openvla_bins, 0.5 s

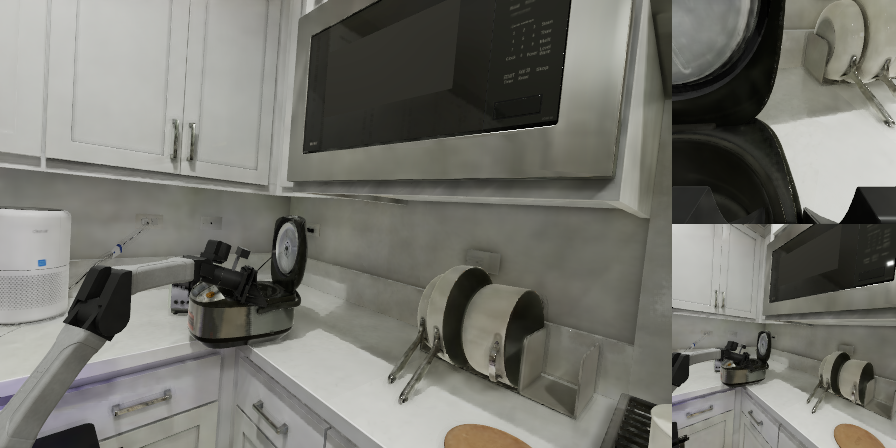R -228 243 1000, 85 34 40, 42 2 -91, 30. Camera 443, 8 -100 -4

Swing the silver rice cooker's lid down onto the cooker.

128 127 127 128 130 128 40
